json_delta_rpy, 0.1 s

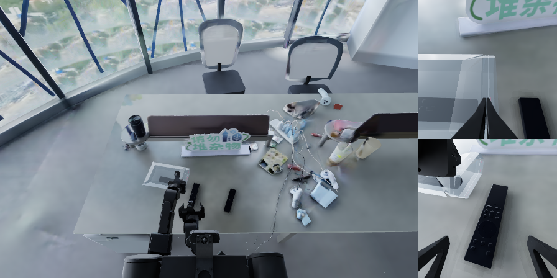R 373 84 50, 89 5 -45, 5 -100 -1, 94. L 517 151 80, 80 -20 -57, -21 -98 4, 1. Camera -52 -12 1211, 62 0 -79, -1 -100 0

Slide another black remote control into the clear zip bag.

{"right": {"position": {"x": 3.6, "y": 0.6, "z": -5.7}, "rotation": {"roll": -0.1, "pitch": -0.2, "yaw": 0.2}, "grip": 0.95}, "left": {"grip": 0.00}}
